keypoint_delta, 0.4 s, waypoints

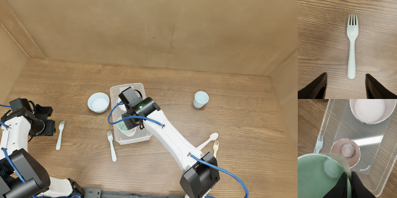R -54 732 298, -21 95 23, 87 7 50, 6. L -450 816 272, -5 98 17, 100 4 6, 48. Camera 924, 2 88 48, 100 -2 0

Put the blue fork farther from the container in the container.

R502492497504499503493498497 L504510496514499496505503496
